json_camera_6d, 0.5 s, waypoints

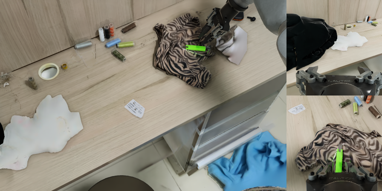R 202 -193 1153, -48 51 71, -16 -85 50, 32. L -398 368 680, -6 -40 91, 100 -9 3, 101. Camera 977, 0 -50 -87
{"right": {"position": [0.202, -0.193, 1.153], "rotation": [-0.863, -0.125, -0.489, -0.160, -0.851, 0.500], "gripper": 0.032}, "left": {"position": [-0.398, 0.368, 0.680], "rotation": [-0.069, -0.910, -0.409, 0.996, -0.089, 0.030], "gripper": 0.101}}

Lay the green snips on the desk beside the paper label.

{"right": {"position": [0.196, -0.192, 1.151], "rotation": [-0.857, -0.098, -0.505, -0.197, -0.845, 0.497], "gripper": 0.032}, "left": {"position": [-0.398, 0.368, 0.680], "rotation": [-0.069, -0.910, -0.409, 0.996, -0.089, 0.030], "gripper": 0.101}}
